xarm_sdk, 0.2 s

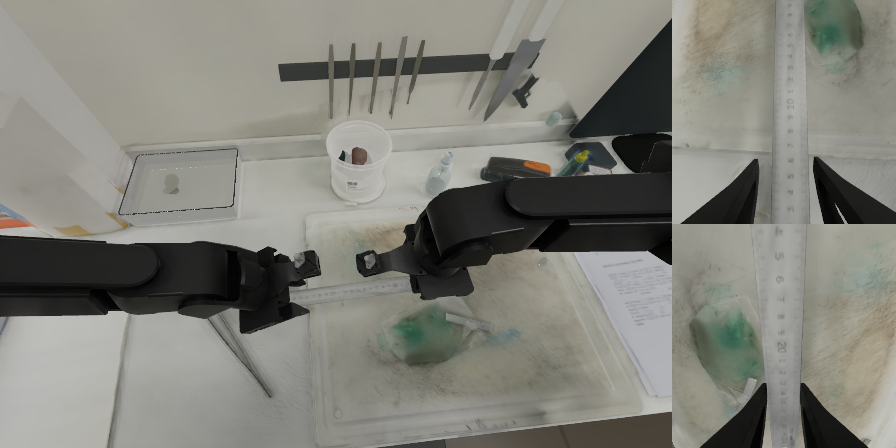R 375 -111 101, 1 0 -100, 100 9 1, 25. L 356 76 85, 10 -57 -81, -99 -15 -1, 43. Base. Camera 219 27 543, 51 -2 -86, -2 -100 1
right.set_servo_cartesian([375.4, -110.8, 100.5, 179.5, 0.0, 95.2])
right.set_gripper_position(208)
left.set_servo_cartesian([356.0, 76.4, 85.3, -179.2, -35.6, -81.5])
left.set_gripper_position(362)
base.move(0.0, 0.0, 0.0)

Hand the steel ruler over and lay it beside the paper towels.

right.set_gripper_position(113)
left.set_servo_cartesian([355.2, 76.7, 84.6, -179.3, -35.5, -81.5])
left.set_gripper_position(0)
